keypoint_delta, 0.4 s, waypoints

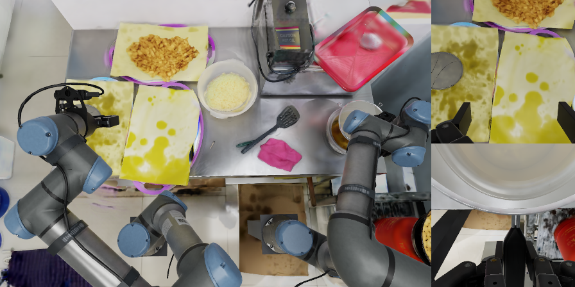R 593 1027 223, -1 97 -23, 100 2 1, 25. L -359 794 297, 0 89 47, 100 -1 2, 88. Camera 1217, 0 96 26, 100 0 0

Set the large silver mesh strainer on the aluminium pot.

R509500500525500499475499498
